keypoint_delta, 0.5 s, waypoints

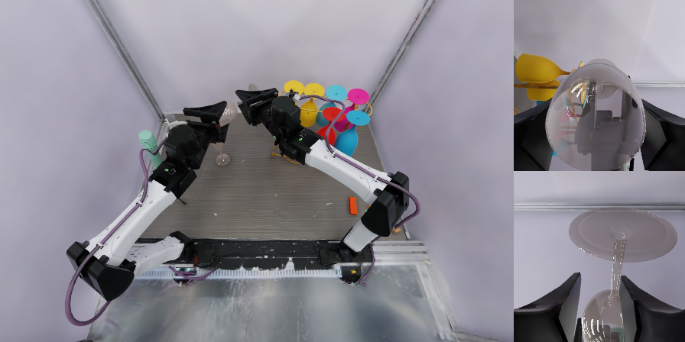R -59 438 510, -49 0 87, 0 100 0, 39. L -115 452 461, 20 2 98, 1 -100 2, 67. Camera 855, -2 87 49, 100 3 0

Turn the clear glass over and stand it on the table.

R555519439503504503540507516 L492516495532558493517475493
